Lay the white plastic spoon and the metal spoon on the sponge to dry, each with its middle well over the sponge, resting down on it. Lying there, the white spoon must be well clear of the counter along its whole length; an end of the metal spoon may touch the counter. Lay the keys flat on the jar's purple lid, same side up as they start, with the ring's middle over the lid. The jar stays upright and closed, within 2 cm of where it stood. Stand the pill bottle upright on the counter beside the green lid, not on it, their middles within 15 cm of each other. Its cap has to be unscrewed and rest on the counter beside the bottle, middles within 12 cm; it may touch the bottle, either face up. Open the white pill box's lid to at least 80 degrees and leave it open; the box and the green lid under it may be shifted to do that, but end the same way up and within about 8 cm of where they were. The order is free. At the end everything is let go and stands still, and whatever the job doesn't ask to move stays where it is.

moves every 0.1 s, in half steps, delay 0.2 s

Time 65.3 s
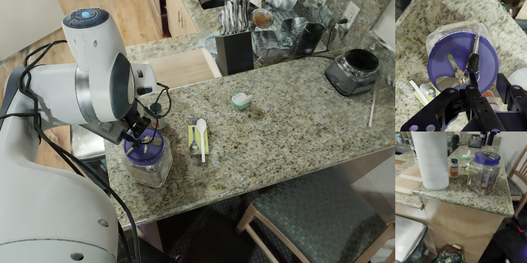C557 R459648343499600503410497544030e476578222

R519526570493446496500
R518526571495446497500
R518526571496446495500
R517526573498446496500
R517526573498446496500
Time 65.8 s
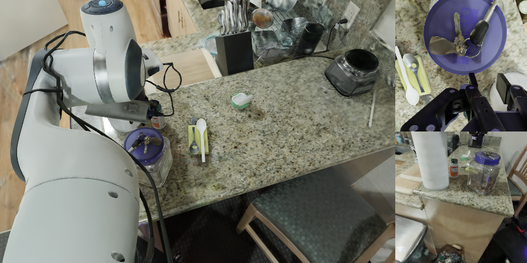C557 R461652355498600501401498511030e479579235

R515526575499446495500
R515528575500446496500
R513528576500446496500
R513528576500444496500
R512528577500444496500
